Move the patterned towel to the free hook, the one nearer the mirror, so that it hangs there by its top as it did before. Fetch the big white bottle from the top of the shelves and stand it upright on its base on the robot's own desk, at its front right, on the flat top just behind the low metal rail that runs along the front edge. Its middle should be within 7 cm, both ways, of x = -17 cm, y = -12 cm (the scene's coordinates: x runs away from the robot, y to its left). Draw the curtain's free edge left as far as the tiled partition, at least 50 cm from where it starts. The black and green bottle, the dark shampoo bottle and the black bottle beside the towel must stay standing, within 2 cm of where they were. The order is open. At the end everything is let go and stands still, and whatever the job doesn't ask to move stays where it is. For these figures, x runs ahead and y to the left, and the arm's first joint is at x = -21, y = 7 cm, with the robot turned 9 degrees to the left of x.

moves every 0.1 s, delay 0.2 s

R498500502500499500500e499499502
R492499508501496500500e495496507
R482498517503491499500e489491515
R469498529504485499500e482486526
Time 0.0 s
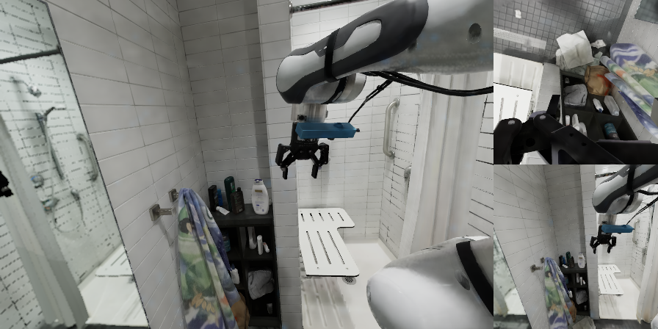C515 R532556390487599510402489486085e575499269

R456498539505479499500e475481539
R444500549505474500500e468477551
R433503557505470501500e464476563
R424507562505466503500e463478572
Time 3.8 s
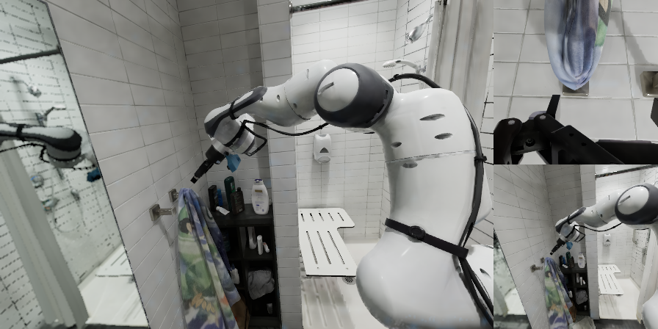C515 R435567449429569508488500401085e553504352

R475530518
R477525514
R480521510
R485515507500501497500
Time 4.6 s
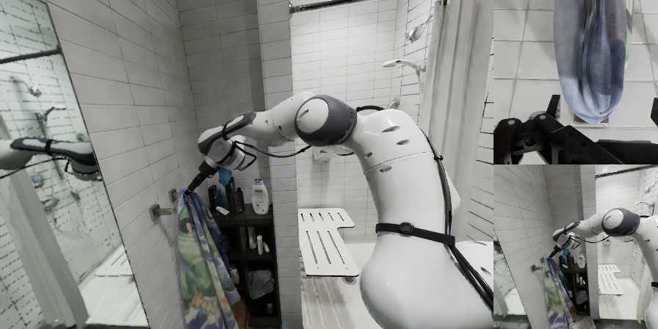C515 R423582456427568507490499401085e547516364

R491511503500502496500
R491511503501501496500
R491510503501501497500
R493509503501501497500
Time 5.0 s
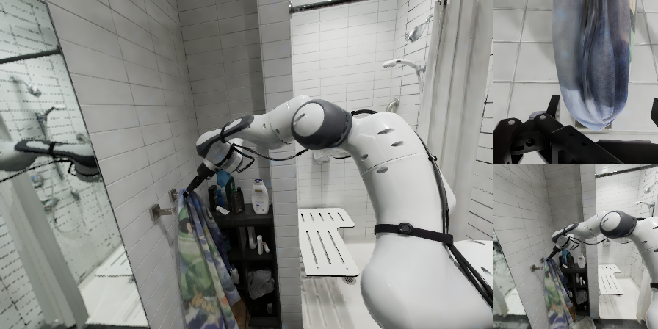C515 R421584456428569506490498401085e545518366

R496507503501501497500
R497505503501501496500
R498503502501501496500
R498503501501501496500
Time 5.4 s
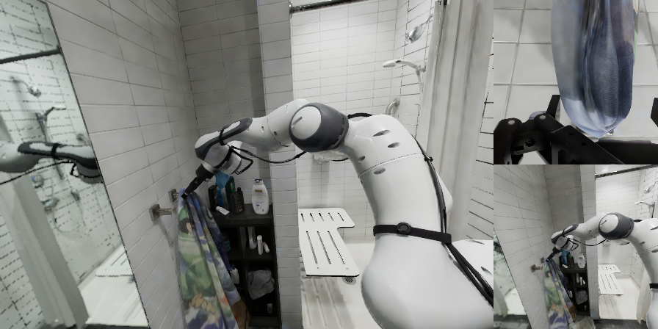C515 R420586456427568506490498401085e544519367

R499503500501501496500
R499503500500501497500
R499502500
hold
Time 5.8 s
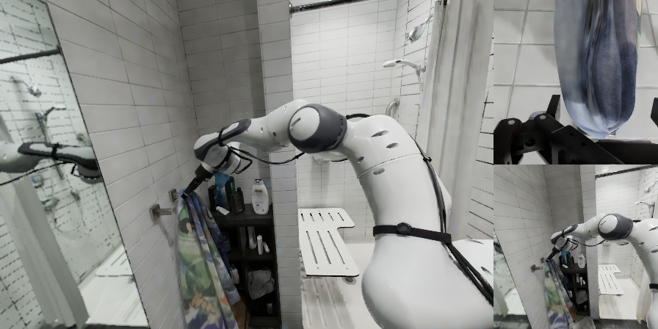C515 R419586457429570507489499401085e543520367

hold
hold
hold
hold
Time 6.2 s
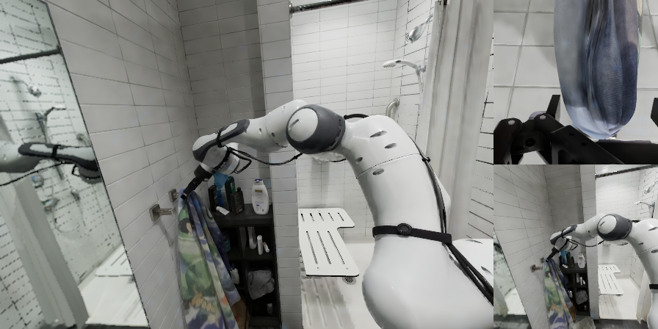C515 R419586457430571508488499401085e542520366

hold
hold
R501500499500500500460
R501500499500500500460
R501500499500500500460
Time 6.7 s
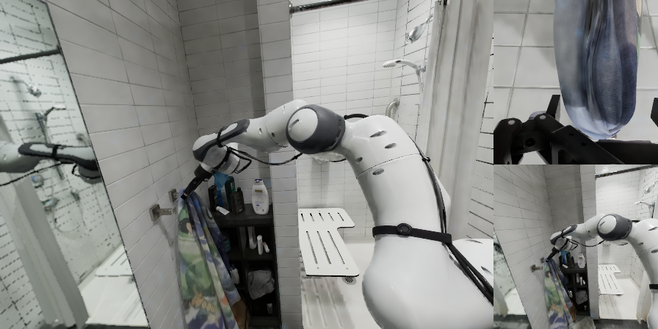C515 R419586457430571507489499401084e543520366

R501500500500500500460
R501500499500500500460
R501500499500500500460
R501500499500500500460
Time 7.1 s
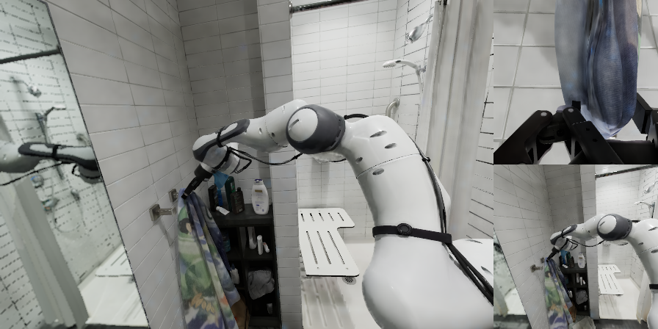C515 R419586457430571507488499401048e543520366

R501500499500500500460
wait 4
R501491499
R501481499
R510476498
R519472498
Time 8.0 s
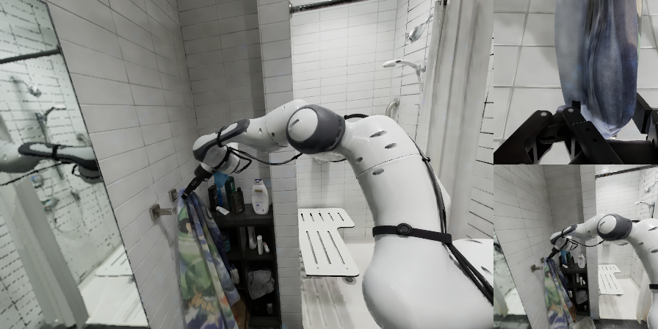C515 R419586457430571507488499401048e543520366

R531475496
R541481493
R548487488
R551490485
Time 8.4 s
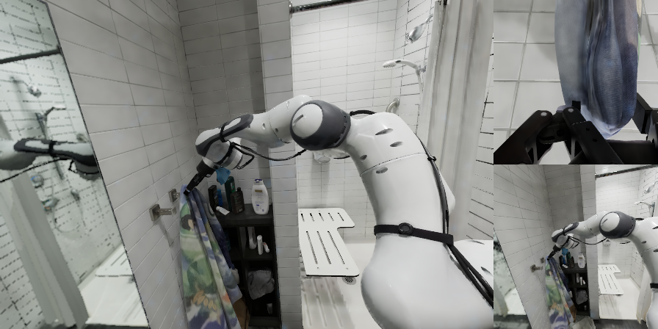C515 R423582457430571507489498401048e546517365

R541491472
R528491459
R515492462
R506492458503501500490
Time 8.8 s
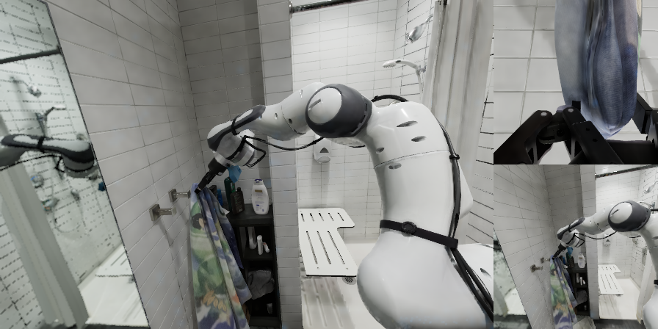C515 R436581454430571506489497401048e553510360

R502492456503501500490
R502492465503501501490
R503492463503502500490
R503491462504502500490
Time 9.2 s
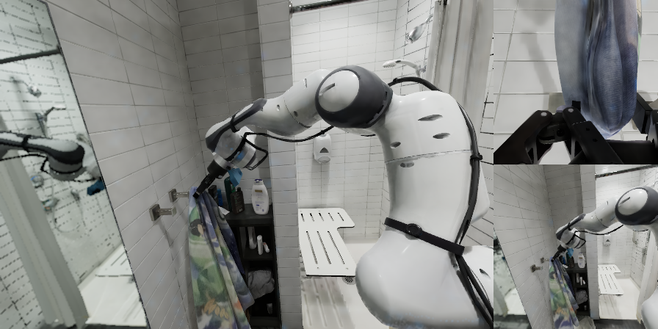C515 R436581441430571504490496401048e555504352

R504491470504502500490
R503491466504502500490
R502491464504502500490
R503490471504502500490
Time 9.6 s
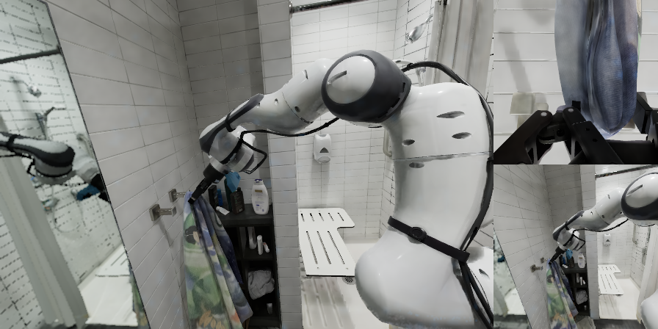C515 R435581429430571504490496401048e554499344

R493491476504502500490
R484490481504502500490
R472490490503502501490
R463490498502503502490
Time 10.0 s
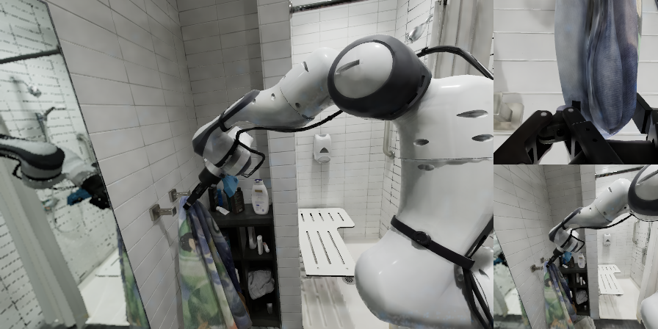C515 R433581419430572504491497400048e553496337

R459491505502503502490
R458492511501502503490
R462493514500501504490
R463496512500500505490
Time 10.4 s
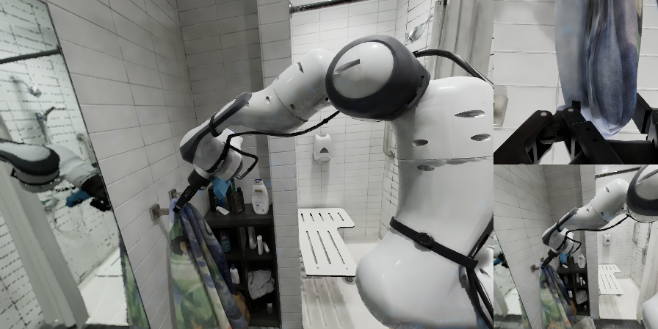C515 R425581416433574507489500401048e550497339

R465499509500500506490
R474504507500501504490
R481503506500501503490
R486502506
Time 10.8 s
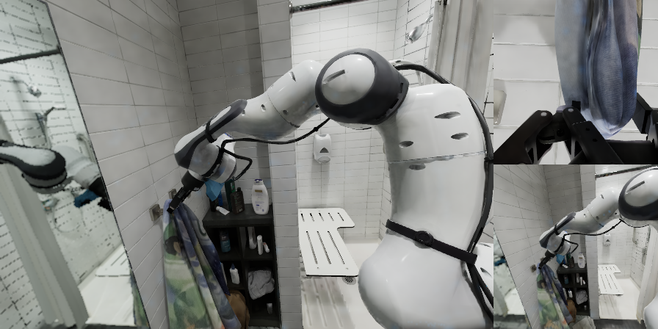C515 R419582417431572507489500401048e548500343

R489500505
R490501505
R491503505
R491504505
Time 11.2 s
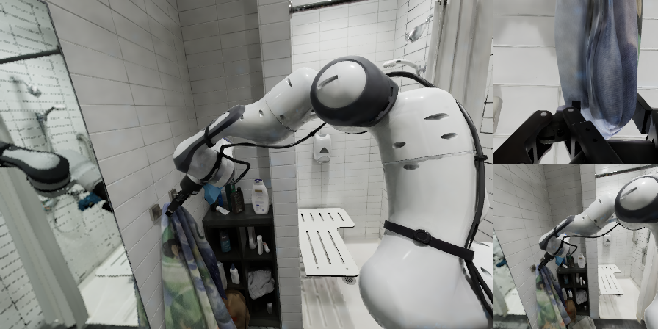C515 R417585418431572507489499401048e547502346

R492502505
R493499506
R494498506
R494497506
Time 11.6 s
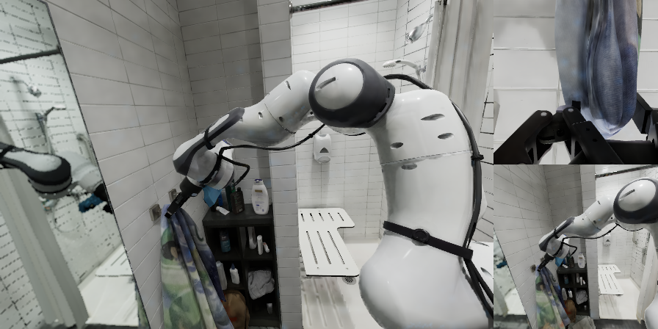C515 R416586417430572506489498401048e547502347

R494497506
R494498505
R495498505
R497498504
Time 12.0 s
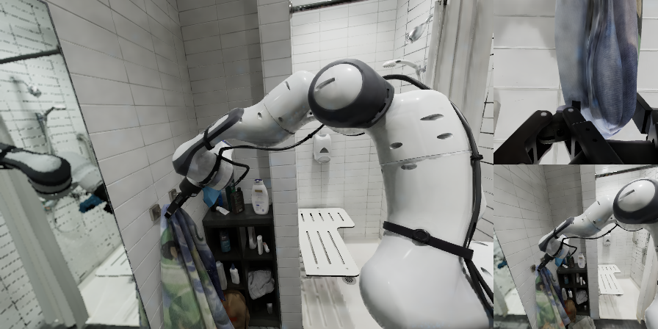C515 R416586418430571507488499401048e547503347

R499498503
R500499502
hold
hold
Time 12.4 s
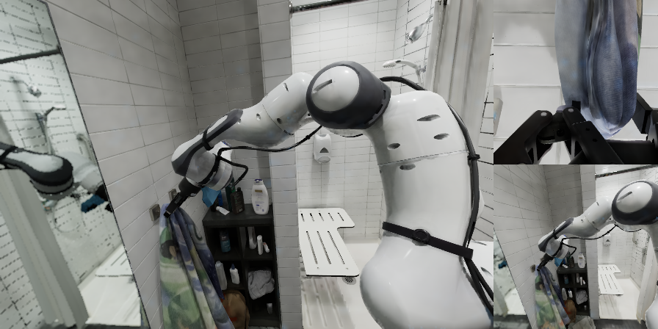C515 R415586419430571508488499401048e546503348

hold
hold
hold
R500499499500500500537
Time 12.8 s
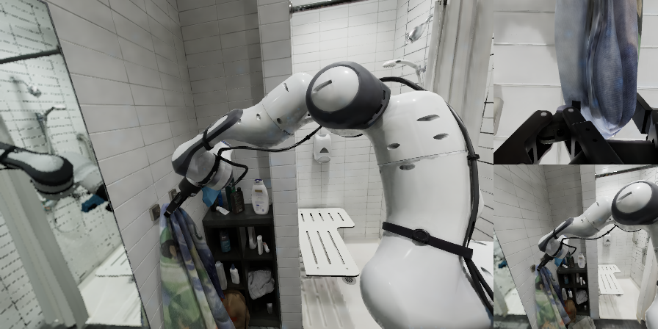C515 R415586419430571508488500401048e546503348

R500499499500500500537
R500499499500500500537
R500500499499500500529
R501502497499500500516
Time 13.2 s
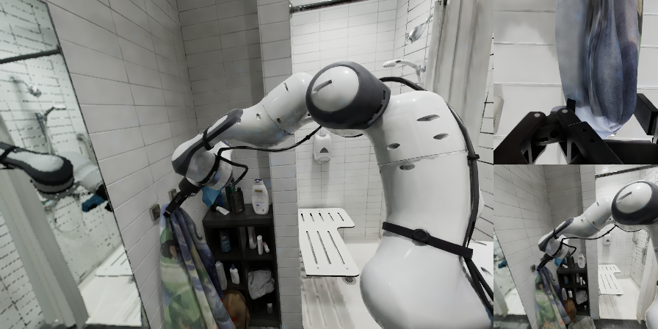C515 R415585420429570508488500401069e546503348

R501503497
R501503497
R502503497
R502503497
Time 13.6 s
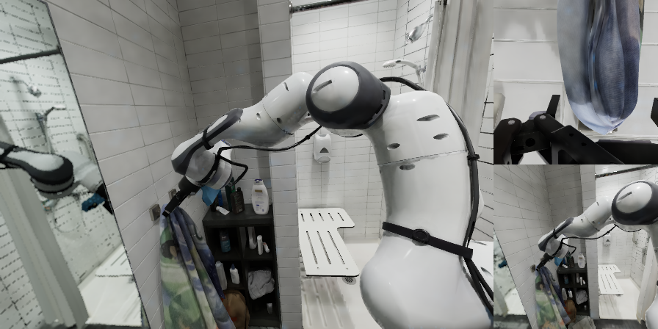C515 R414585420429570508488500401085e546503348

R502503498
R502502499
hold
hold
R515485499
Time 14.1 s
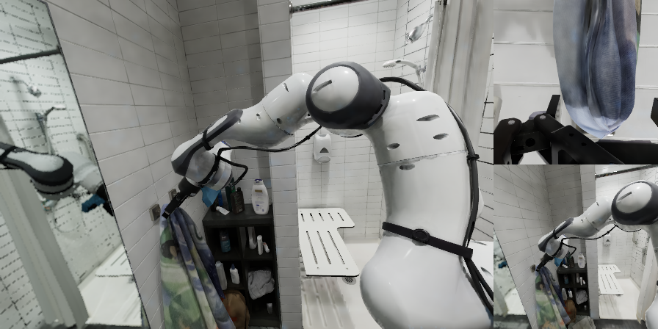C515 R414586419430571508489499401085e546503348

R529471497
R541466501502498497500
R550466505505496493500
R549471506507496491500
